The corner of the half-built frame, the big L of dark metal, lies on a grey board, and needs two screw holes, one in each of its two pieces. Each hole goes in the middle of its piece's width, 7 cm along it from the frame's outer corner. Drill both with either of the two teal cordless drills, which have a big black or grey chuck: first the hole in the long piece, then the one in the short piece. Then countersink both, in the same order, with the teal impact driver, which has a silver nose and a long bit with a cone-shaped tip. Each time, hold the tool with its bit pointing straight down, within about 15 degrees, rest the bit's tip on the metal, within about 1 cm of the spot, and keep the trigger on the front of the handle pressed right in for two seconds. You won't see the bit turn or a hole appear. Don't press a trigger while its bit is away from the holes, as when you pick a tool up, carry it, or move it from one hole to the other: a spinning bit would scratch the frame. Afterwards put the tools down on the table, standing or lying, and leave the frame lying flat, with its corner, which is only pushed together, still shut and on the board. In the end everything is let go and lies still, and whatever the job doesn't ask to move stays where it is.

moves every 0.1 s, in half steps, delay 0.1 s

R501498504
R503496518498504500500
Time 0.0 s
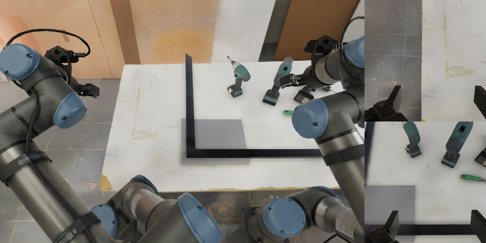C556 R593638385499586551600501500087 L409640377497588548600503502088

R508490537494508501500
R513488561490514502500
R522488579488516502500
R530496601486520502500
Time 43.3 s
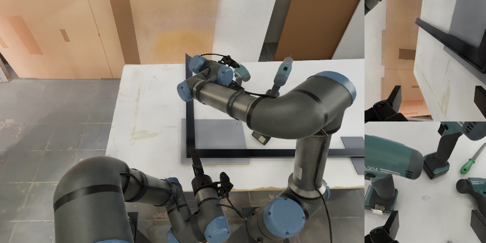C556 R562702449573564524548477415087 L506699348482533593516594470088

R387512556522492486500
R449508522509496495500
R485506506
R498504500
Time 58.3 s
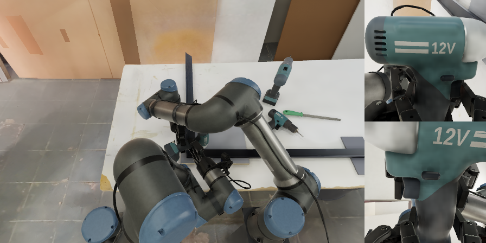C556 R496703357517482403506402519044 L502706368455520587510598482058

L500500500500500500529
L498498500502500500517
R496494503 L496492503500500500505
R495486505 L494486503
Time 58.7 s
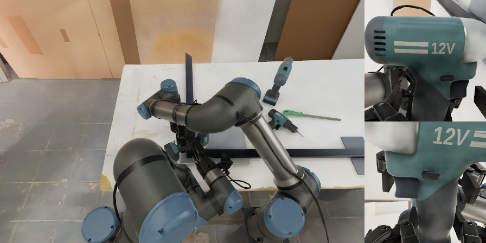C556 R496703358517482403506402519044 L502706368455520587510598482088

R486486512 L487488510
R481490519 L480494517
R477496522 L475498522
R482498517 L480498517
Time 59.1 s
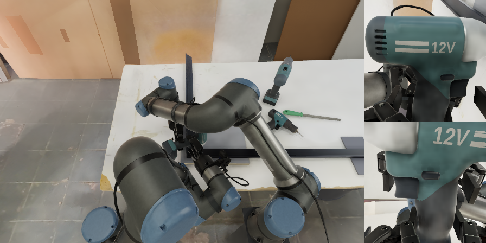C556 R493701360517483403506402519044 L499704370455521587510598482088

R484500517 L482500517
R482500517 L484502517
R482500517 L482504517
R484500515 L486502514
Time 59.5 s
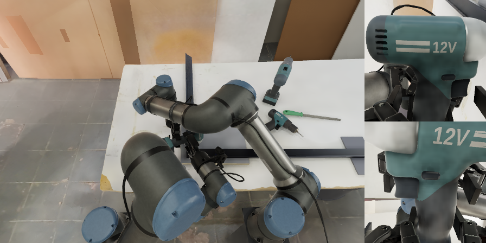C556 R490701363517483403506402519044 L496704373455521587510598482088

R486500512 L486502512
R491500507 L491502507
R493500507 L491502507
R491500507 L493502507
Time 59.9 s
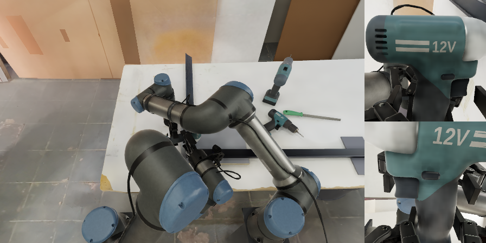C556 R488701365517483403506402519044 L494704375455521587510598482088

R489500510 L489502510
R491502507 L491504509
R491502507 L491504509
R493502507 L493504507
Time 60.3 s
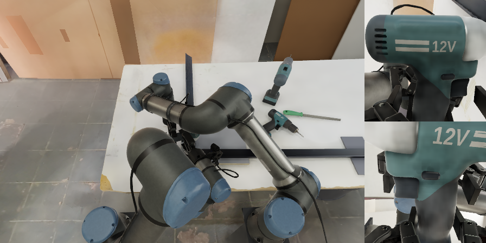C556 R486701367517483403506402519044 L492704377455521587510598482088

R493500507 L495502507
R495500505 L495502505
R495500505 L495502505
R495500505 L497502505
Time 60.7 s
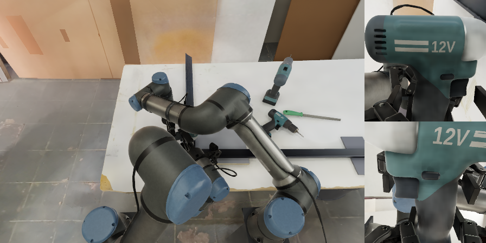C556 R485701368517483403506402519044 L491705378455521587510598482088

R495500505 L497502505
R496500503 L497502505
R498500502 L498500502
R498502502 L498502502
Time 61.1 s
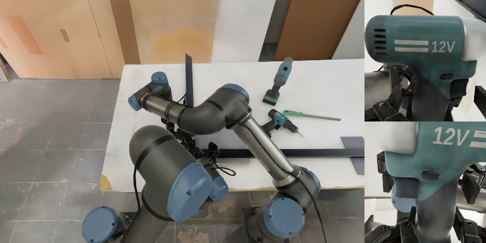C556 R484701369517483403506402519044 L490705378455521587510598482088

R498504502 L498504502
R498506502 L498506502
R498504500 L498506502
R498504502 L500506502
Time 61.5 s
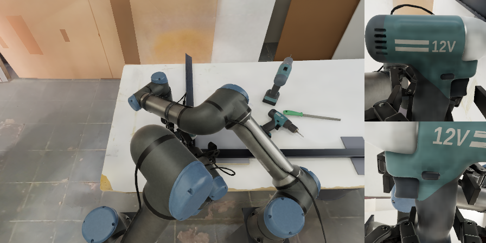C556 R484702369517483403506402519044 L490705379455521587510598482088

R498504500 L500506502
R498506502 L500506502
R498506500 L498506502
R498504500 L498504502
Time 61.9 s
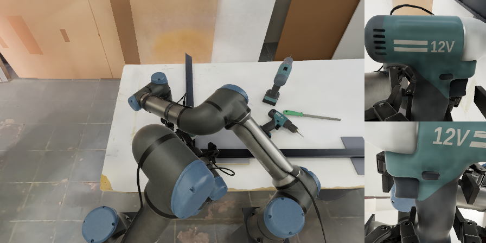C556 R484703369517483403506402519044 L490706379455521587510598482088

hold
hold
hold
L500500500500500500466
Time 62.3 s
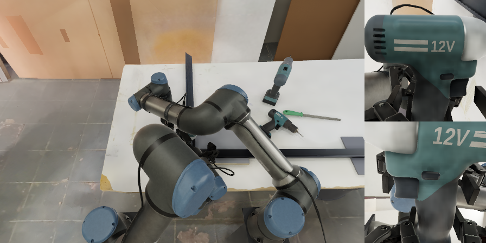C556 R483703369517482403506402519044 L489707379455521587510598482088

L498500500500500500466
L500500500500500500468
L500500500500500500483
L502502500500500500495
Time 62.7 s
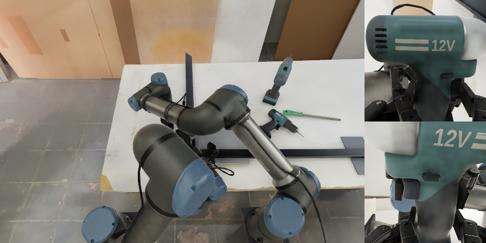C556 R483703369517482403506402519045 L489706379454520587510598482058

L500500500500500500495
L500500500500500500495
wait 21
L500500500500500500530
L500500500500500500530
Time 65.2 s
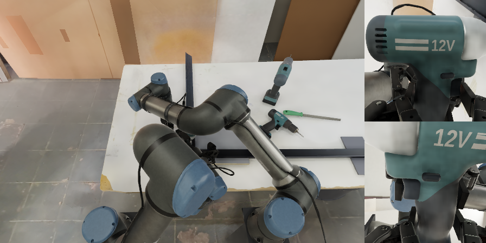C556 R483703369517482403506402519045 L489706379454520587510598482058

L500500500500500500529
L500500500500500500517
R500494500 L505492493500500500505
R500486500 L508484487
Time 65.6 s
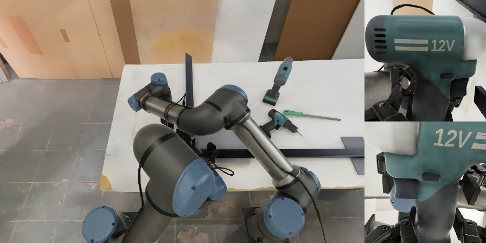C556 R483703369517482403506402519045 L489706379454520587510598482088

R500480500 L509476480
R500474500 L509474480
R500476502 L507478483
R500476502 L509478482
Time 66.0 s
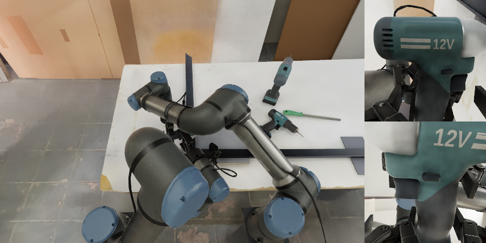C556 R483701369517482403505402519045 L491703376454520587510598482088

R500476500 L509478482
R500476500 L509476482
R500476500 L509476482
R500476500 L509476482
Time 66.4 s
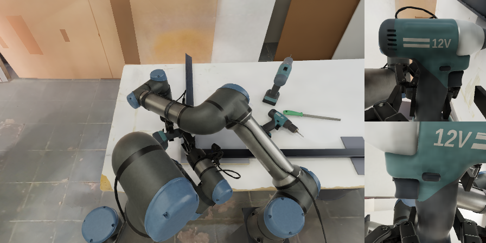C556 R483697369517482403505402519045 L492699373454520587510598482088

R500476500 L509478482
R500476500 L507478483
R500476500 L509476480
R500478500 L508478485
